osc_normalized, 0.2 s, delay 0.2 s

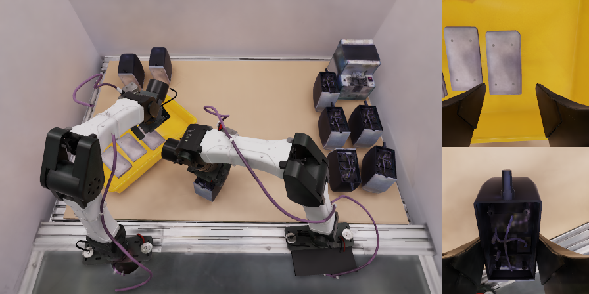R 187 10 99, 31 -25 -92, -53 -84 5, 62. L 392 218 79, 47 37 -80, 65 -76 3, 70. Camera -117 -5 842, 47 -2 -88, -6 -100 -1

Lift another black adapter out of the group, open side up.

[0.003, 0.003, 0.001, 0.003, 0.004, -0.001, 0.08, 0.000, 0.003, -0.002, -0.003, -0.006, -0.002, -0.58]
